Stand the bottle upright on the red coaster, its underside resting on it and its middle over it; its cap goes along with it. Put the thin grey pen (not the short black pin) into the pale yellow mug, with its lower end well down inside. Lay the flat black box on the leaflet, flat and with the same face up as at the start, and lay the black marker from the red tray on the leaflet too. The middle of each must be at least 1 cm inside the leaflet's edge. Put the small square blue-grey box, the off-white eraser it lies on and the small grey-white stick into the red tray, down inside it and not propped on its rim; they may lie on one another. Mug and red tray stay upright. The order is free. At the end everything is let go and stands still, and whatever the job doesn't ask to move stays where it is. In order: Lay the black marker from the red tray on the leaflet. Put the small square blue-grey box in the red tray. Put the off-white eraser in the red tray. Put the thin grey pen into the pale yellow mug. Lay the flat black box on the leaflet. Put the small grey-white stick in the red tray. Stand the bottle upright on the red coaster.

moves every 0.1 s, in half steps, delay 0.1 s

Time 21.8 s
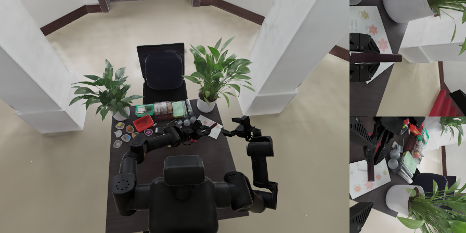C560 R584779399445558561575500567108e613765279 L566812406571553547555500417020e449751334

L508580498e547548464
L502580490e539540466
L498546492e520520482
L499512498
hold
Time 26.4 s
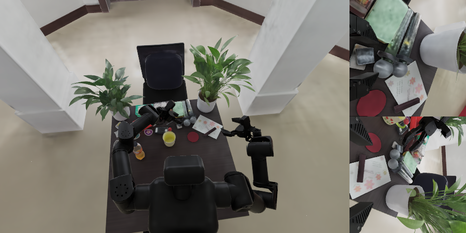C560 R584779399445558561575500567108e613765279 L512813428559576527552489416064e437731343

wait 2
L502514504e513510498
L504542509e540532496
L506568504500504500500e562548491
L502564495e555542490
L496536497e526522494
L496510500
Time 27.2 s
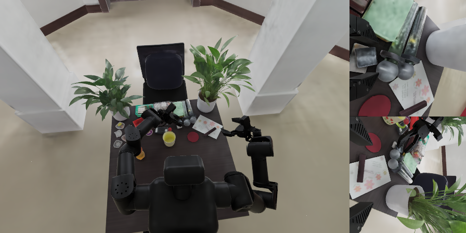C560 R584779399445558561575500567108e613765279 L512824428559576526551490414064e445737341

hold
hold
hold
L500508500
L500516500
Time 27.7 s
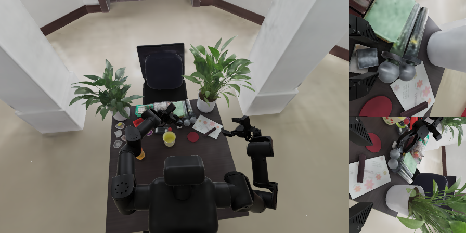C560 R584779399445558561575500567108e613765279 L512824429559576526551490414064e446738341

L500514500498500501465
L497508499498500501465
L498502501500500500472
L498502501500500500487
L497502499500500500487
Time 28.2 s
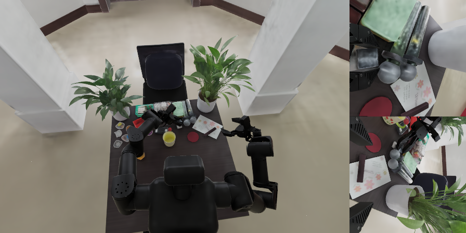C560 R584779399445558561575500567108e613765279 L513825429560576526551489414043e447739341

L498502501500500500487
L489478496
L481452493
L484438494
L497440495
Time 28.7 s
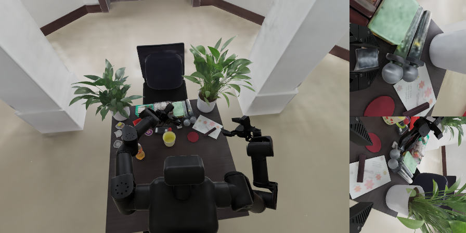C560 R584779399445558561575500567108e613765279 L508820428559577526551489415043e440736341

L504466494
L502484499
L506494499
L503494501
L501494502
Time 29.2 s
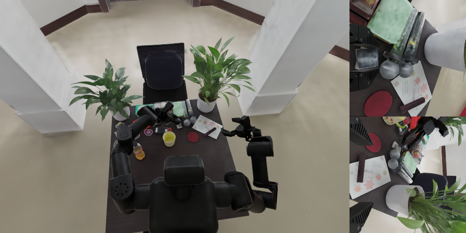C560 R584779399445558561575500567108e613765279 L509816427559576525551489414043e435733342

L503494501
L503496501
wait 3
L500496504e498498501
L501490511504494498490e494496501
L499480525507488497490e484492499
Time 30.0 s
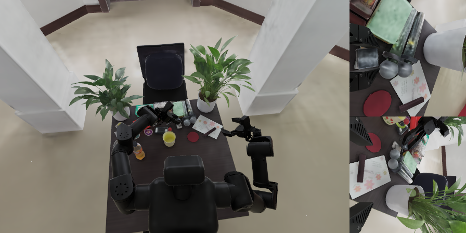C560 R584779399445558561575500567108e613765279 L509814428559576528552490415043e434733342

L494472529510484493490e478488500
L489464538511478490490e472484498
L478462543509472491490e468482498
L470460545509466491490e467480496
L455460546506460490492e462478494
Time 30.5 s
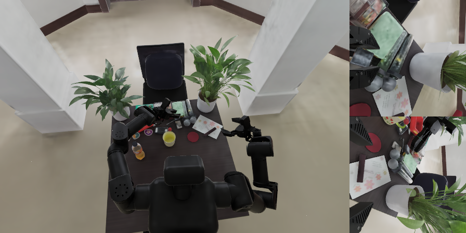C560 R584779399445558561575500567108e613765279 L505805439557567548570491430032e428729341

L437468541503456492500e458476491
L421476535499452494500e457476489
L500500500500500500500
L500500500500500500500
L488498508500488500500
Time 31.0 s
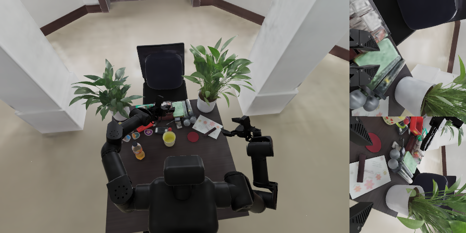C560 R584779399445558561575500567108e613765279 L498799445547564560584488447030e421725340

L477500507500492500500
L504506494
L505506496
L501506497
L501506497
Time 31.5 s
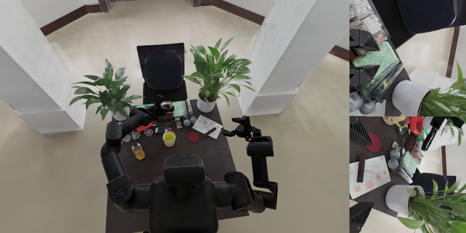C560 R584779399445558561575500567108e613765279 L495799447545564562586487450030e421725340

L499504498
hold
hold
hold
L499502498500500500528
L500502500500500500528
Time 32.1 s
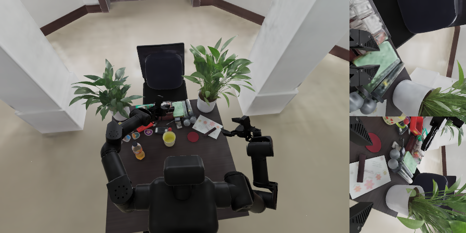C560 R584779399445558561575500567108e613765279 L494799446545564562586488450035e421725340

L500500500500500500522
L500498500500500500509
hold
hold
hold
